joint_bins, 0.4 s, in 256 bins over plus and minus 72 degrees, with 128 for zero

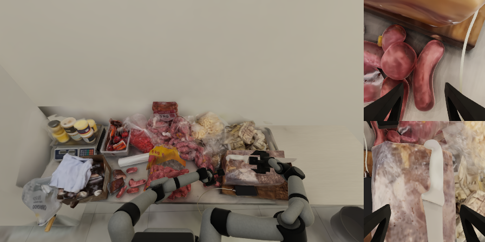R joints -8 118 -15 -93 43 -41 -51, 432 -464 322, 46 41 -78, 88 -8 48, 80. L joints -41 -19 -66 -63 16 60 -19, 422 -248 80, 15 -38 -92, -97 -21 -7, 48. Camera -69 -68 1206, 69 3 -73, 2 -100 -2

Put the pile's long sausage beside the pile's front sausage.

128 128 128 128 128 128 128 227 134 126 126 136 123 121 129 135
